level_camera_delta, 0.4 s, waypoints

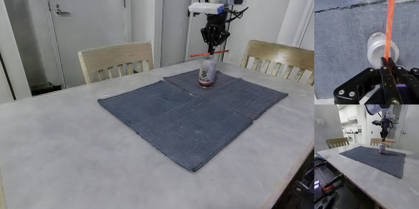R 231 173 801, 0 100 0, -56 0 83, 7. Camera 330, 2 48 88, 100 -4 0

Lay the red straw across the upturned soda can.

R500512499500500500493
